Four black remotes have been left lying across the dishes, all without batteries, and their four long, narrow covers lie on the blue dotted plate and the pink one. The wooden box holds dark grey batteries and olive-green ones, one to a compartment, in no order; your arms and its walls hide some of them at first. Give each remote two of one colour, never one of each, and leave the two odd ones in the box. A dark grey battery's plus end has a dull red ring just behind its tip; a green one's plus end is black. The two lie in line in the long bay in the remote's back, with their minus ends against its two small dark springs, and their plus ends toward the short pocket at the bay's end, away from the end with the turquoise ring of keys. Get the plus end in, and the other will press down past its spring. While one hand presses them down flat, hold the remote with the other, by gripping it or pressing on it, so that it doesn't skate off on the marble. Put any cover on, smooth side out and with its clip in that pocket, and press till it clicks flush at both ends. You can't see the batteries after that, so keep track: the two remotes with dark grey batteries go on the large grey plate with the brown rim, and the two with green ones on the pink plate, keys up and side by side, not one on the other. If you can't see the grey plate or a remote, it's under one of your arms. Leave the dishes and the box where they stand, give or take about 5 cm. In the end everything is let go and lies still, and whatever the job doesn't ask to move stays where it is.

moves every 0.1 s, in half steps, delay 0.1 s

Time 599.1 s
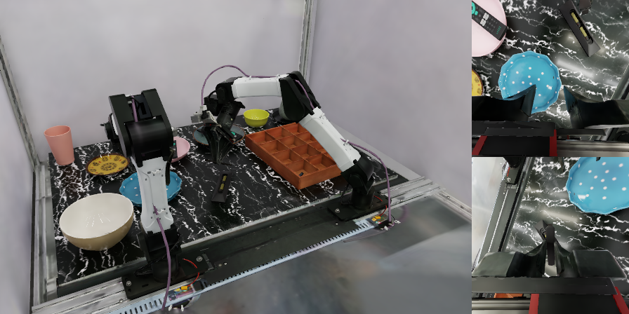C530 R484652502463560429425526561016 L444653484546570554575502433061

R529516472533462496490 L501518486495500497500
R530516473532462495490 L504512492
R530512473533462496490 L505508496
R531508475534462498490 L505506496
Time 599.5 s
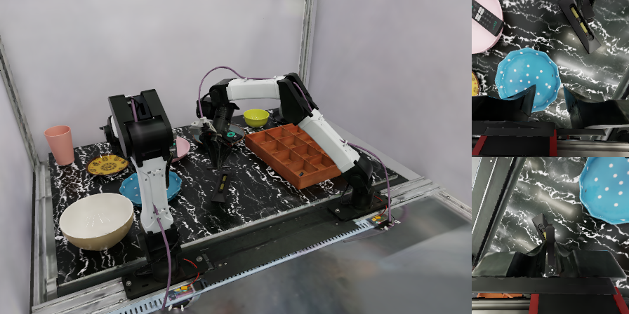C530 R484657499477574437413514547016 L444654482546571554575502433061

R531504475534462498490 L504506499
R529498479537462501490 L504504499
R523492484539462504490 L503504500
R523494487541462506490
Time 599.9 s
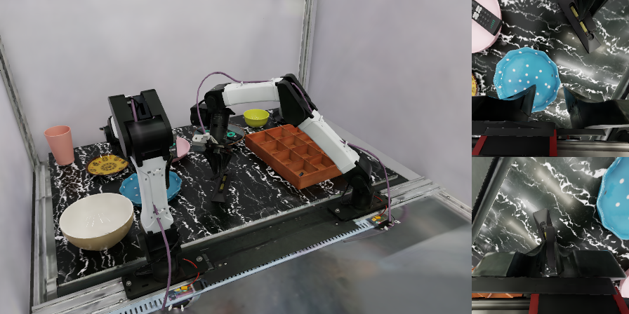C530 R486661496488584447406507533016 L444655482547571553575501433061

R522502492539464507490
R520510499538464505490
R518502503527476504490
R514502504515486503490
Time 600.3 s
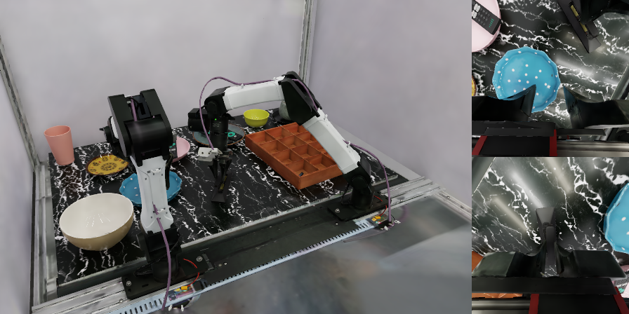C530 R487664495494593463401499515016 L444655482547571553575500433061

R515500503506494501490
R518500500
R519498495
R522498492
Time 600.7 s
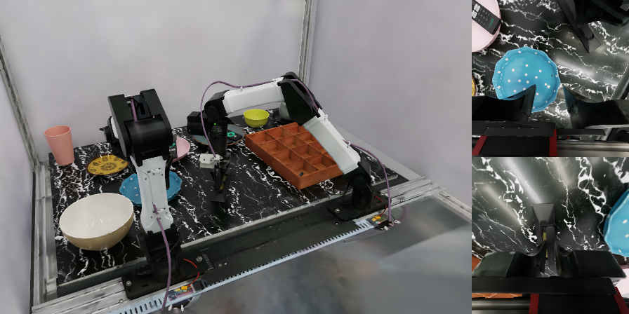C530 R486666496493594465401497513016 L444655482547571553575500433061

R524500491
R524502491
R524500491
R524496491
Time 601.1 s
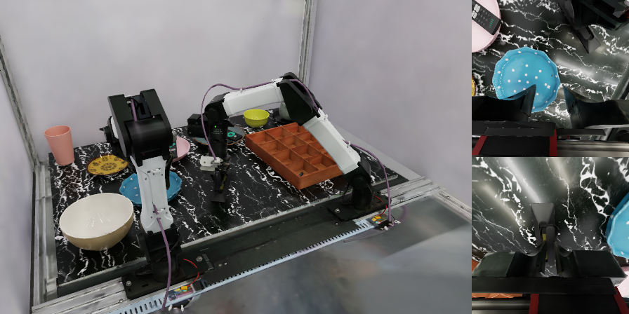C530 R486668496493594466401497513016 L444655482547571553575500433061

R525496490496502495490
R525494490496502495490
R525496490495502494490
R525496490495502494490
